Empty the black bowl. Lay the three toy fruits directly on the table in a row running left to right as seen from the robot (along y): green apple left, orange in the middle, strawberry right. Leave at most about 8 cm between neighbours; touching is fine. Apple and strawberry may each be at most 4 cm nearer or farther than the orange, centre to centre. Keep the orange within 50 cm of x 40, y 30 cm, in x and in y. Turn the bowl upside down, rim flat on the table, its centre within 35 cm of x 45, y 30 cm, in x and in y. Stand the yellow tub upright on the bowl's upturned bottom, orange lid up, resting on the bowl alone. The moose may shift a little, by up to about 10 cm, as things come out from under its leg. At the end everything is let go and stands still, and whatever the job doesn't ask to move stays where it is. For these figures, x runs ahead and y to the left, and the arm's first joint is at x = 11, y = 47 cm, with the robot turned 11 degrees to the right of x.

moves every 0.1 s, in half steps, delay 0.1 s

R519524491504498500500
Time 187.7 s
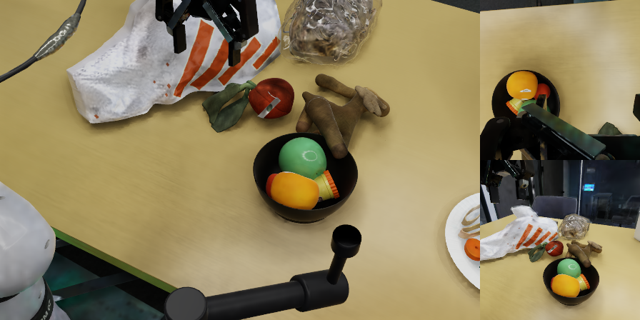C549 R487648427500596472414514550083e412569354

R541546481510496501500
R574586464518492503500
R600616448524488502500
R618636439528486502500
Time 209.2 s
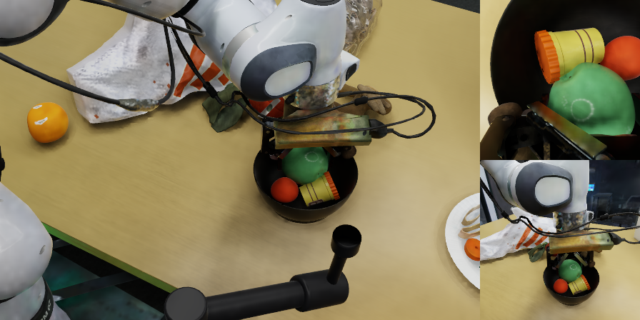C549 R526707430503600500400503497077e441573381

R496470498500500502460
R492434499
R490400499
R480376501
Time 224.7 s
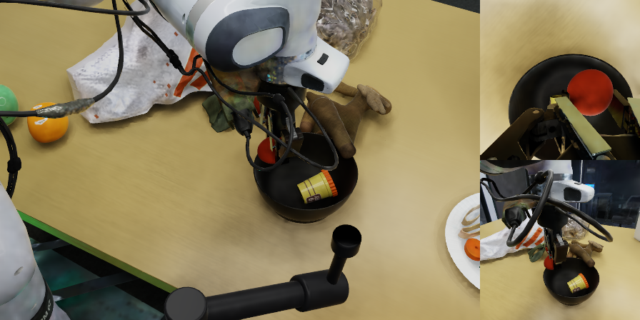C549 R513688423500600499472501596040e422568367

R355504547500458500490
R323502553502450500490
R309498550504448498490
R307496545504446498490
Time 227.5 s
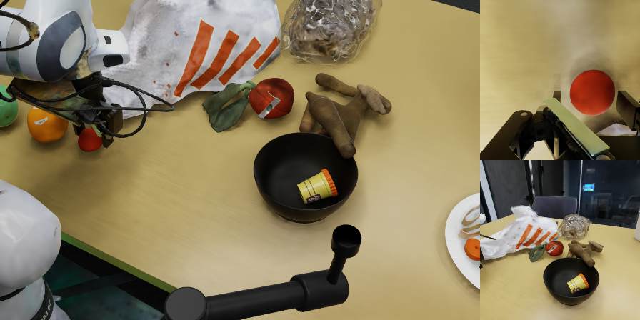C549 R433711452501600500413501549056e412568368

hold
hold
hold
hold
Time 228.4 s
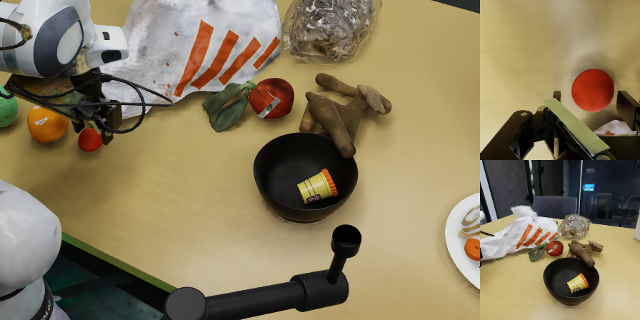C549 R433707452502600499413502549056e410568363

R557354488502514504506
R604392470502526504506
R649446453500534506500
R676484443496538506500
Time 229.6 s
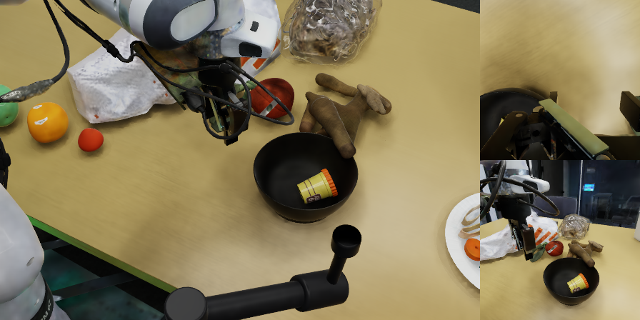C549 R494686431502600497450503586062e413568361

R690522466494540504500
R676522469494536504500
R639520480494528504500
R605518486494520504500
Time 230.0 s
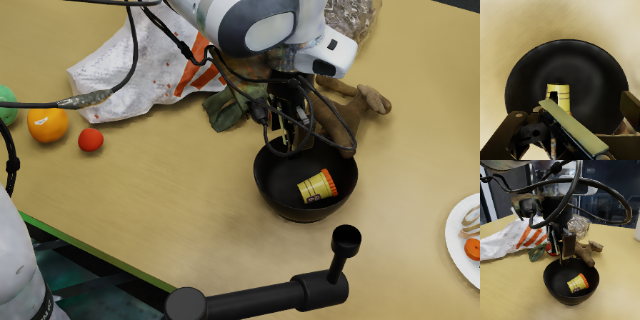C549 R519686424501600497468504595062e427569369

R566516495494512504500
R538512499496506504500
R524510498496504504500
R518508497
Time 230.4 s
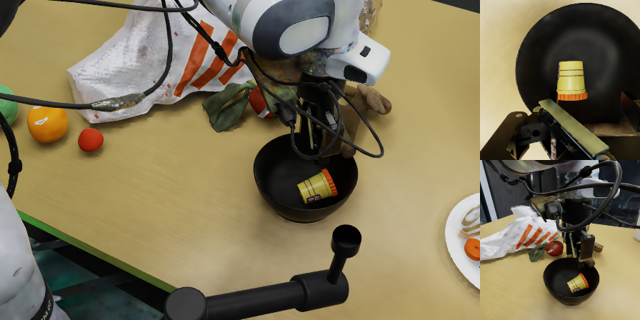C549 R528688423501600496474504596062e434570373

R516506495
R516508495
R516508497
R512508497
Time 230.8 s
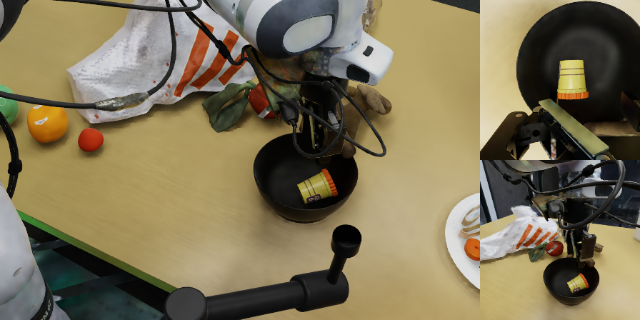C549 R529688423500600495475505597062e435570374

R508506497
hold
hold
R498496500
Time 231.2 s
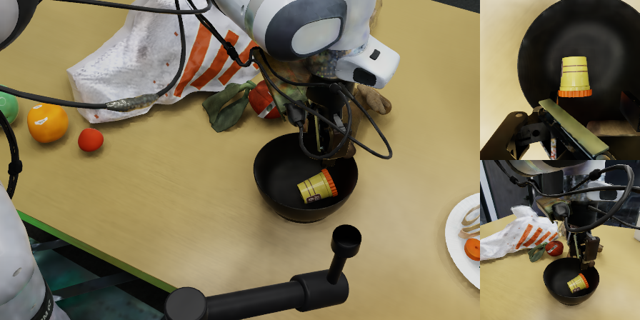C549 R530689423498600494475505597062e437571375

R496496500
R496496500
R496496500
R496496500
R496498500
R496498500
R496496498
R489510493503498488500
R483524485506500475500
R481550481510500471500
R478570480510502473500
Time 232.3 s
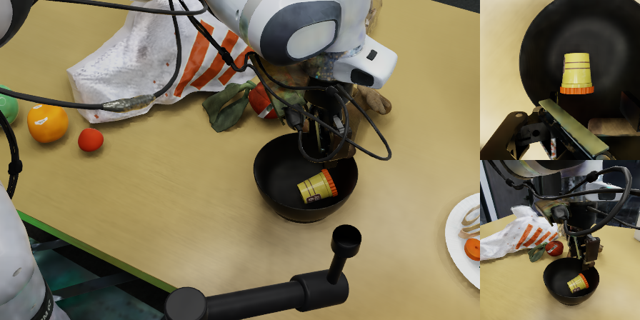C549 R531690422504600495474506596062e436571374

R485582483507504481500
R495590488505506490500
R504578494504506494500
R512568499504506496500
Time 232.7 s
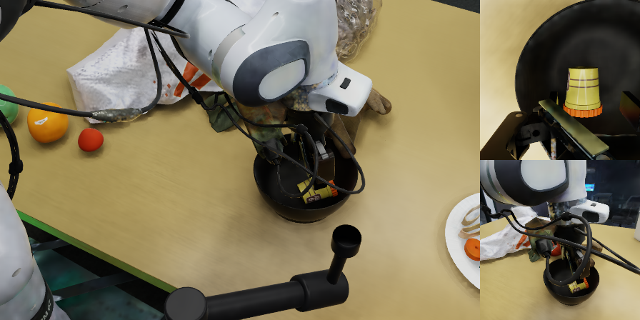C549 R528700420512599497474506596062e435570373

R514558501504504496500
R514548501504504496500
R512536499502504496500
R510526499502504496500
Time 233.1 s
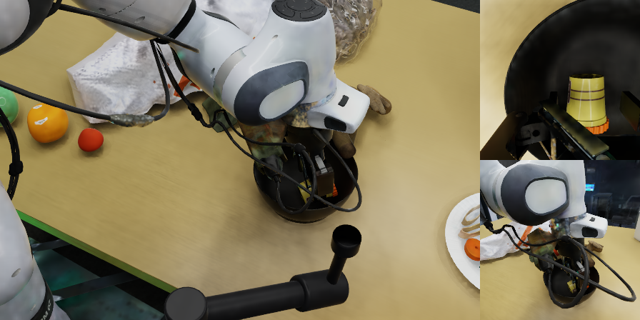C549 R529707420513599498474505596062e439572376

R508516499502506498500
R508512499502506498500
R508512499502506498460
R508512499502506498460
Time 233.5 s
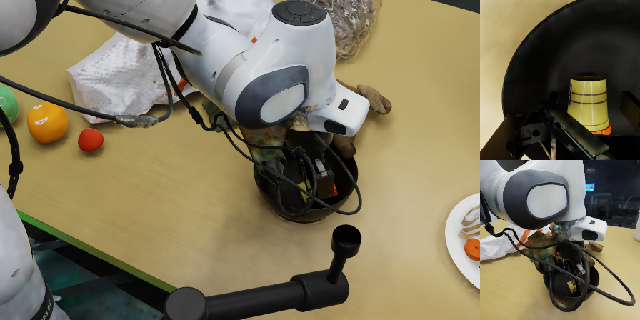C549 R529708420513599498474506596061e440572376

R508512501502504498460
R506510500502502498460
R504508500502502498460
R500506500500500500460
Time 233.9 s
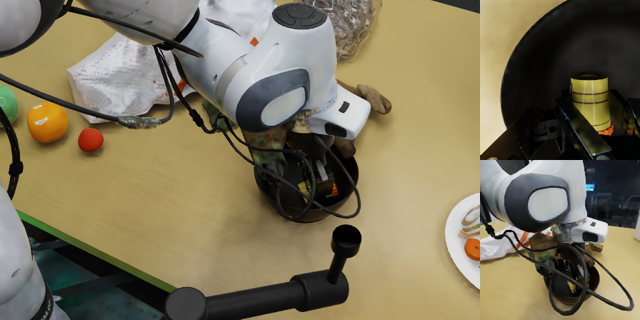C549 R530709420514599498476505597039e441572377

R496490500500500500461
R494474500500500500461
R490438501
R486402501
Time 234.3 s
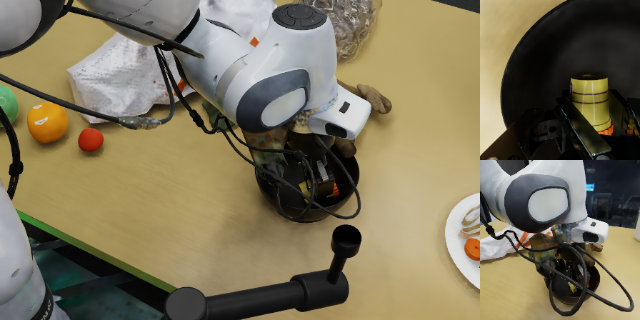C549 R530709420514599499476505597039e441572376

R494374500
R502358502
R506376504
R504400504
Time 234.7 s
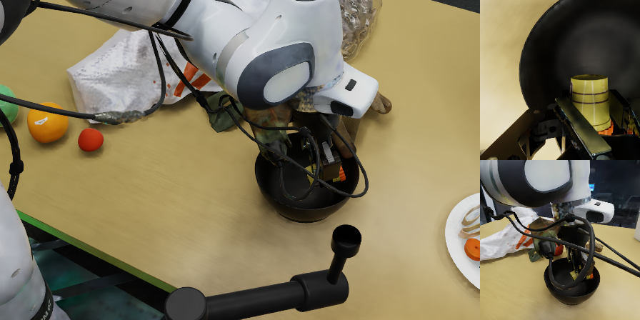C549 R532696420515599498477505597039e435570373

R498436504
R492462505500496506490
R488476505500494506490
R486480505500494506490
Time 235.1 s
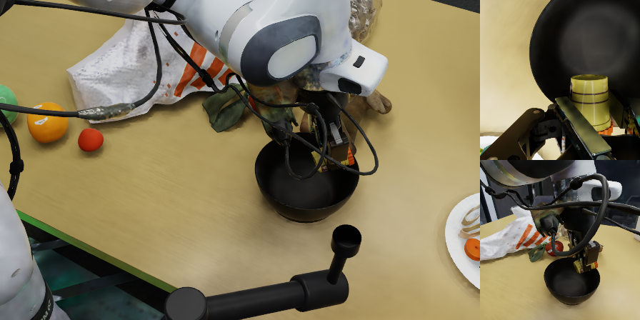C549 R534689419516599498478506597039e431569371

R488478505500494506490
R488478505500494506490
R490480507502496504490
R490482507
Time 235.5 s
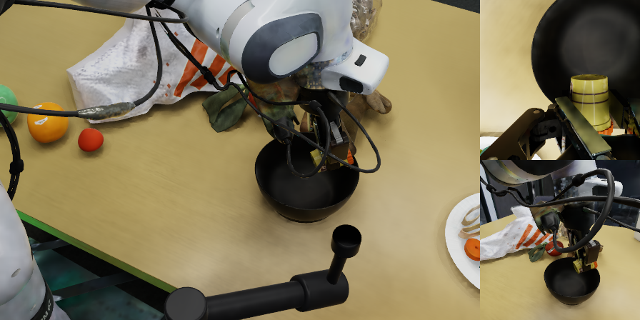C549 R533688419515599497477506597039e431569370

R492490505
R494496500
hold
R498504498
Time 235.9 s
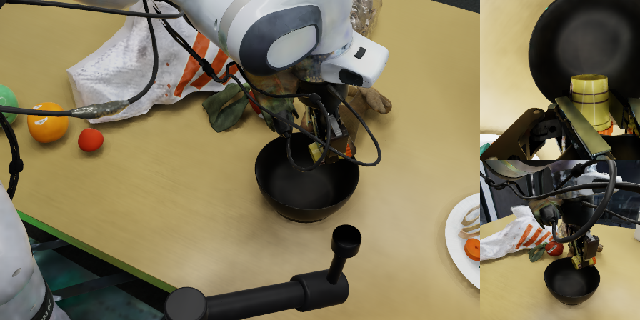C549 R532686420514599498476505597039e430569370

R500504498
R498504498
R498504498
R498504500
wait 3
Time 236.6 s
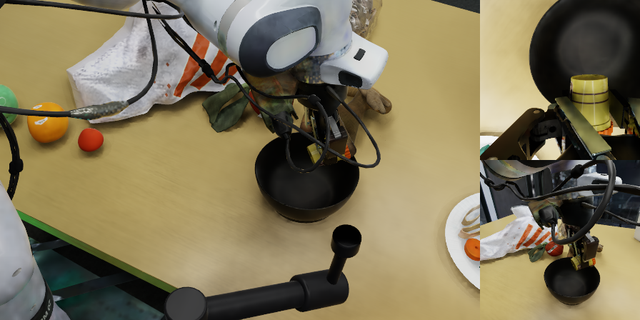C549 R532686420514599498476505597039e430569370

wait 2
R518500501502514500490
R536502499502530500490
R564502501502554502490
R590504503502570504490
R607508504502582506490
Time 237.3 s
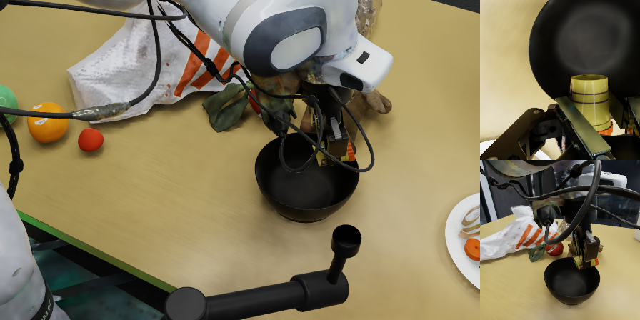C549 R535685419514599498490503599039e432569370

R617514503503586508490
R619516505503588508490
R621516505503590508490
R613520506503588508490
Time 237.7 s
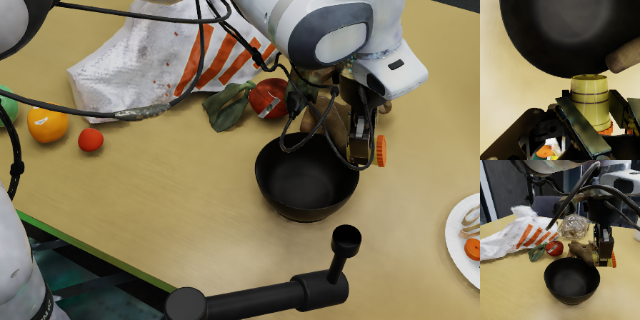C549 R548685419511599497531499595039e442572376

R607522506503586508490
R589558505500560506490
R573592507498536506490
R556618504496520504490
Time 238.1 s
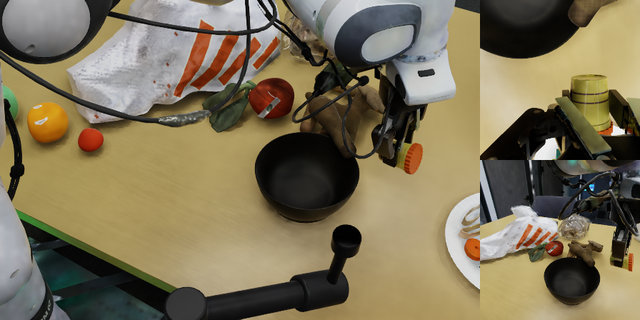C549 R561688419507600496563498578039e453578381

R548630504498512502490
R542612505498508500490
R535588505500506500490
R530560504
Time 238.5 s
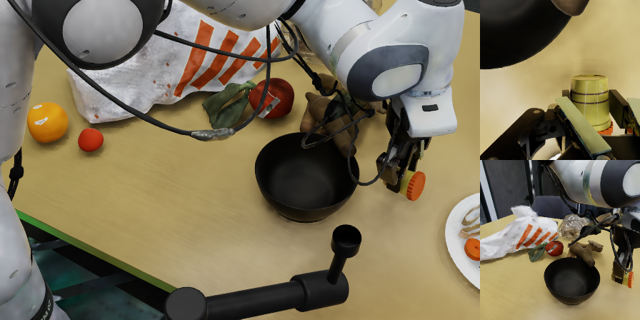C549 R565705419505600495566500575039e461584386

R524544504
R522528504
R518518503
R518512503500504500525
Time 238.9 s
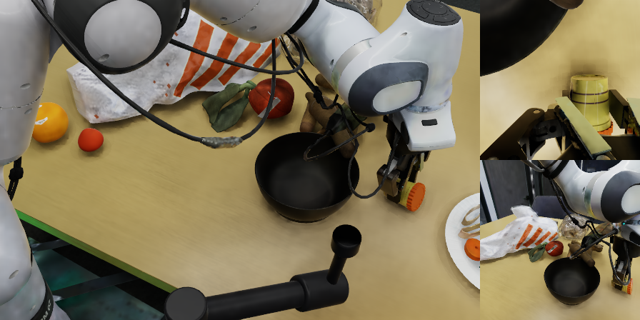C549 R566711420506600495567500575039e465587388

R516512503500504500525
R516512503500504500525
R516512503500504500518
R512514501500504500510
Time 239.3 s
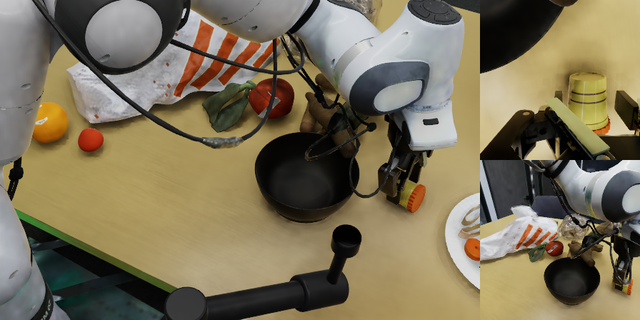C549 R567710420506600495567500574061e465588388

R508512501
R504508504
R500502504
R500498504
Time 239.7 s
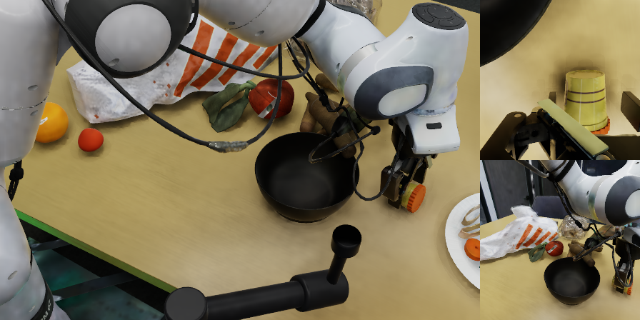C549 R568712420506600494568500573064e467589389

R498496502
R498496500
R496496498
R496496498
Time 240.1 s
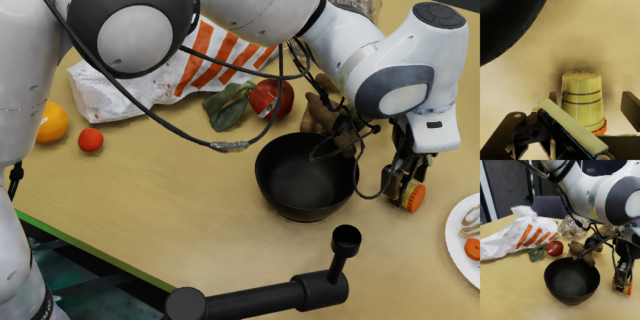C549 R569712420506600495568500573064e467589389

R496496498
R496496498
R496496498
R496496498
R496468498
R494440500
R490390501
R486350501
R465346493493496492472
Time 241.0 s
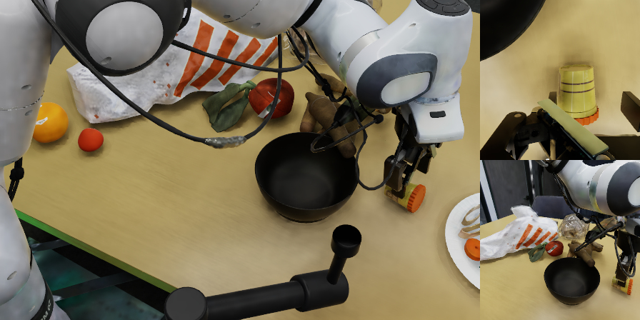C549 R569704421507600496568499573064e464586387

R445356484487494481472
R408406471479490461475
R371452460472488448483
R350484457473486440492
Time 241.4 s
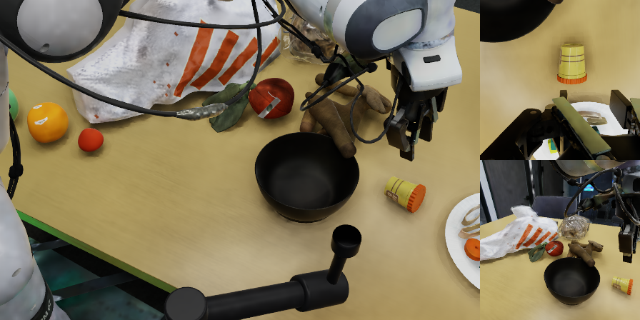C549 R566683419520597489566495575040e451577381

R367502468483488455500
R367502468487486457500
R404498473494488468500
R397492470489486457500
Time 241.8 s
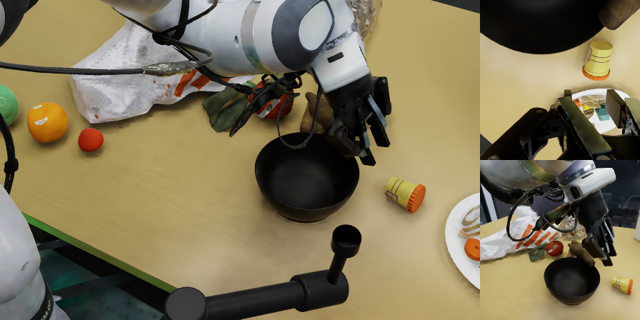C549 R550682415545587478559489580036e434570372

R383490469482484449500
R365490464477482438500
R350488457475482432500
R360506454480486445500
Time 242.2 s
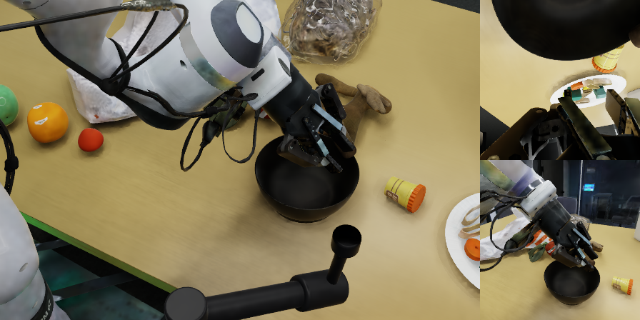C549 R535682412567569475549483585036e422568365

R374524455485490459500
R409534463492494477500
R436536473495496486500
R465524485497496492500
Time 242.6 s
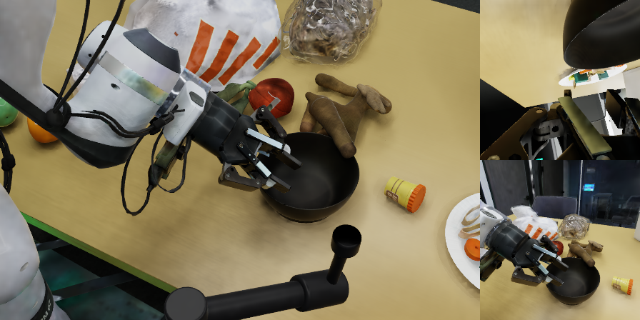C549 R518686406581553473542480588036e411568361

R484512495
R492504501
R494500502
R494500502
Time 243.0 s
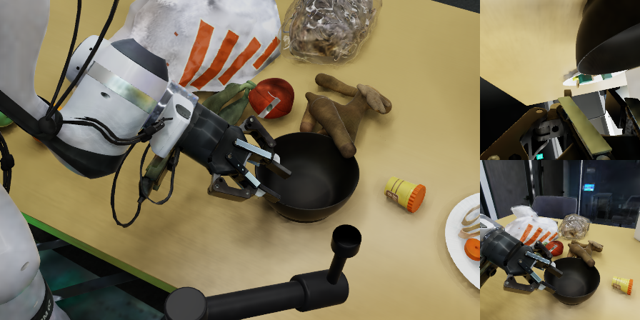C549 R515688404582551473542479588036e410568361

R494500502
R494502502
R496502500
hold
